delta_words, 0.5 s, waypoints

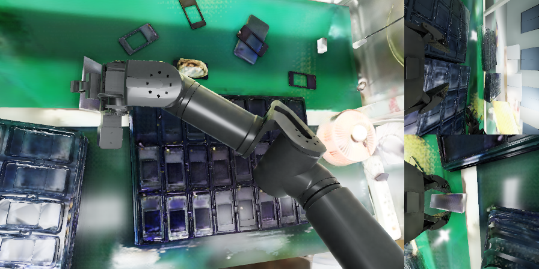R -10 833 254, -22 95 24, -98 -21 -7, 56. L -394 626 -16, -3 58 81, 100 1 3, 92. Camera 845, 33 93 17, 94 -33 0

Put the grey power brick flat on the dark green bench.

R right 1 up 6 away 2 tipaway 0 close 26
